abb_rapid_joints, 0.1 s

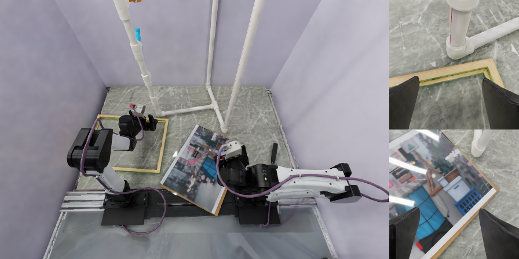R joints 85 48 42 -54 60 42, 146 -155 185, 88 18 -44, 30 -93 21, 73. L joints -2 100 31 53 19 0, 421 236 75, 90 -35 -26, -34 -94 11, 80. Camera -123 6 855, 52 -3 -86, -2 -100 2
T_ROB_R: MoveAbsJ [85.1,48.2,42.1,-53.8,59.6,42.3], vmax, fine, tool0;
T_ROB_R: g_MoveTo 73.3;
T_ROB_L: MoveAbsJ [-2.2,100.4,30.6,52.8,18.7,-0.5], vmax, fine, tool0;
T_ROB_L: g_MoveTo 79.7;

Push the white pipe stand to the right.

T_ROB_R: MoveAbsJ [88.1,51.8,45.3,-59.8,64.3,47.7], vmax, fine, tool0;
T_ROB_R: g_MoveTo 72.5;
T_ROB_L: MoveAbsJ [-3.0,102.5,34.4,55.3,20.5,3.0], vmax, fine, tool0;
T_ROB_L: g_MoveTo 78.9;
